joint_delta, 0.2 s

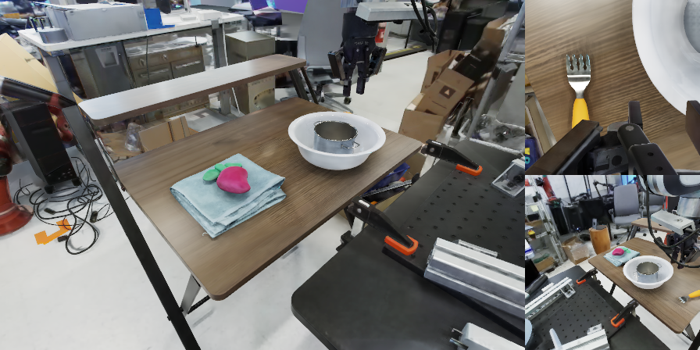R joints -2 30 -12 -113 12 135 -3, 563 -129 126, -12 8 -99, 32 95 3, 34. Camera 181 468 372, 63 -51 -59, -64 -77 -2

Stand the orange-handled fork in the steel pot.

R469606492687481359494505
